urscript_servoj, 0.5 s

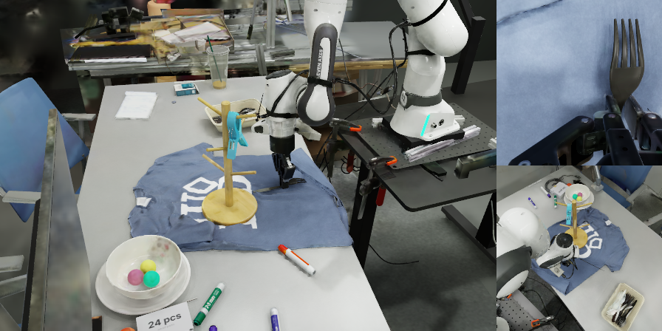R joints -14 36 16 -136 15 171 -17, 472 49 18, -1 21 -98, -1 98 21, 13. Camera 918 1086 892, -25 -78 -58, -95 30 0
servoj([-0.2502, 0.6327, 0.2807, -2.3772, 0.2663, 2.9774, -0.2928])
rq_move(217)

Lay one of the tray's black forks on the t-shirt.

servoj([-0.2511, 0.6255, 0.2806, -2.3822, 0.2664, 2.9774, -0.2930])
rq_move(173)
